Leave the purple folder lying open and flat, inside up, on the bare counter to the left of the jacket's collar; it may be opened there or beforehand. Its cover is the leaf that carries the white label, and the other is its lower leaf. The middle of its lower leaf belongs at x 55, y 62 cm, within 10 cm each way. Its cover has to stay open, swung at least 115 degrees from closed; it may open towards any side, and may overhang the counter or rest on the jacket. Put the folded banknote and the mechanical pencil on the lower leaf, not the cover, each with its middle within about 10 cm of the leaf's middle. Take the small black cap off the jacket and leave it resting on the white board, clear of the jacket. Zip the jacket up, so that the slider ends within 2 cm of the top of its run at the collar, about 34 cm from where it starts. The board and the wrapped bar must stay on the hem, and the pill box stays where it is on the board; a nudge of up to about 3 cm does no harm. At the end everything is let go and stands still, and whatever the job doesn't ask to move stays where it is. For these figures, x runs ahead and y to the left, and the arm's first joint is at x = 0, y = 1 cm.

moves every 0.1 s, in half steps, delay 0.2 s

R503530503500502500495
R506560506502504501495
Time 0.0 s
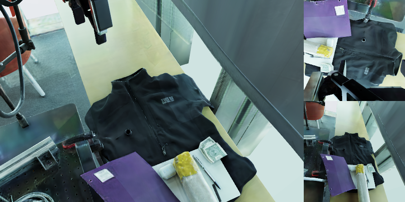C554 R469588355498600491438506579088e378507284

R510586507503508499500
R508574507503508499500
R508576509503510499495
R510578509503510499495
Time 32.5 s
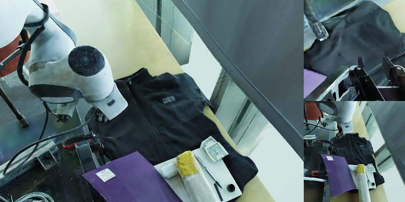C554 R463671364494595531507469595036e422518297

R500478427505514497500
R502482423505516497500
R500484420507516498500
R497482411510518501500
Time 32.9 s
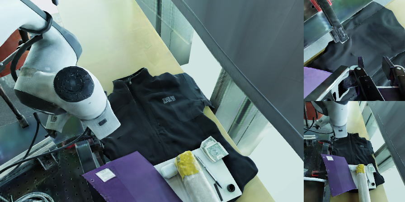C554 R461669353495593537515465592036e419515290

R501484431506512500500
R505488426506514500500
R503488423506514500500
R501490412508516501500
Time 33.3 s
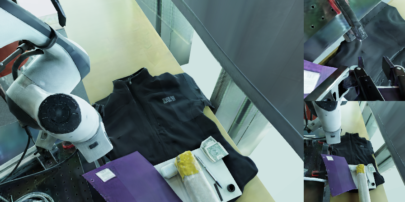C554 R460668341497591542523460589036e414513285

R504490428504512499500
R506492422504514499500
R507496420504514499500
R506498408506518500500
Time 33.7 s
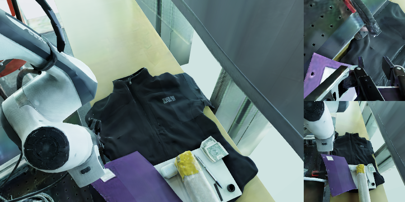C554 R458667331498589546530456585036e408511286

R509498427506514500500
R509498425506514500500
R509498432508514501500
R509498432508514501500
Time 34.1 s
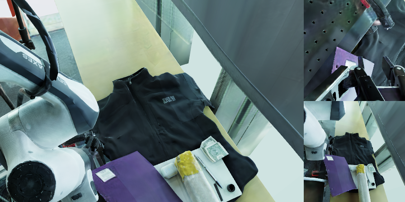C554 R458668319501587549536454581036e405510286

R509500433506512500500
R507498446504508501500
R505504458504506501500
R504508468
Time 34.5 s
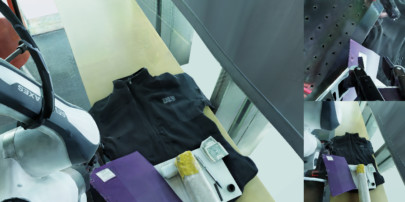C554 R458669310504585552542451577036e405510284

R504512474503502503500
R503514476505502504500
R505516477505504504500
R508516475
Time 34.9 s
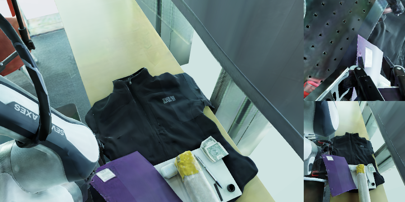C554 R458669306505585553544450575036e406510281

R512516475
R514514477502502501500
R516510482
R517508486
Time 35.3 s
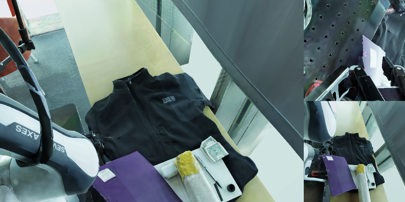C554 R457671304505583555546449573036e408511277

R517506486
R517504486
R516504490
R510502495
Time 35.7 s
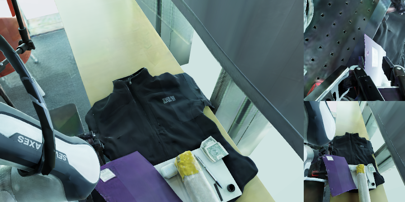C554 R457672303505583555545448573036e410511274

R504502499
hold
hold
hold
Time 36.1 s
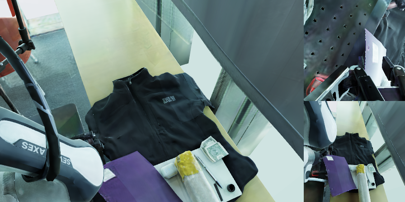C554 R459672302506583555545448573036e411512272

hold
hold
R498518512
R499534523
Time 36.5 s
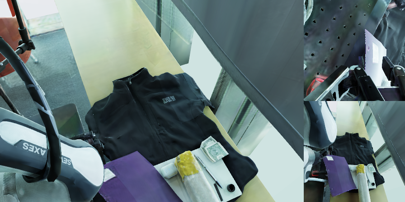C554 R459672302506583556546448572036e411512271

R500536527
R501540536
R503540537
R504538533
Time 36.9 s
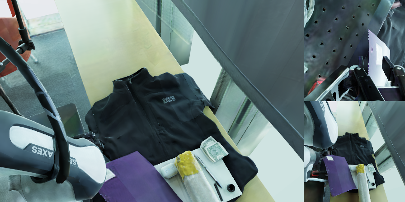C554 R458675303505584554547451573036e415514268

R504534528
R503530524
R504526520
R503524518
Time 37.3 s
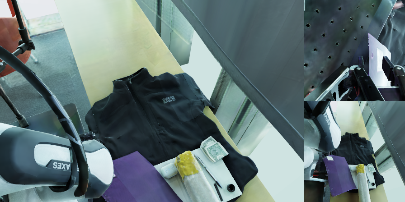C554 R459680307505584555547450573036e421519261

R502518513
R501514511
R501506509499500497463
R502502507499500497463
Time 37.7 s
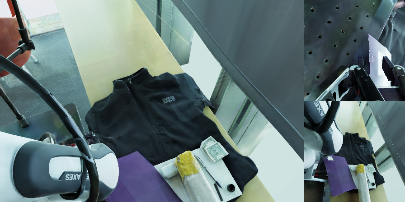C554 R459682309505583555547449572036e425523258

R502498507499498497467
R503496509499498497477
R500496506499498497484
R491500503496500499488
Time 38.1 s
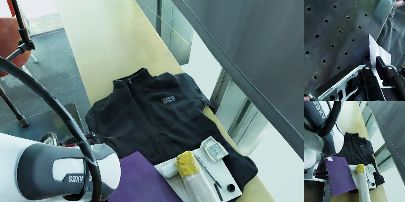C554 R460682309505583556547449572014e426523257

R485500500496500501490
R484502497496500501491
R482502496496500501492
R482502496496500501492
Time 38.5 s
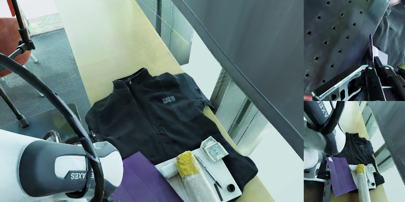C554 R462682310506582556546448572008e426523258

R483502495
R483502495
R483504495
R483504495
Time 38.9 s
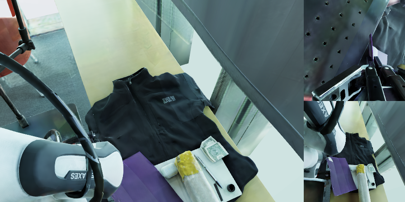C554 R462682311507582556547448571007e426523258

R483504493
R483506493
R483506493
R483506493
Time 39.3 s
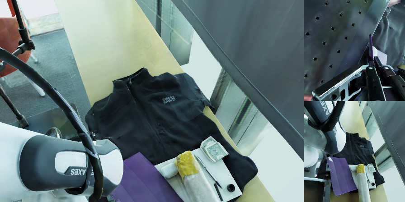C554 R462681311507583555546448572007e425522260

R483506493
R483506493
R483506493
R494472505503496505493
R505438516505492506493
R516404528508490509493
R527378534508490509495
R530356539507490504495
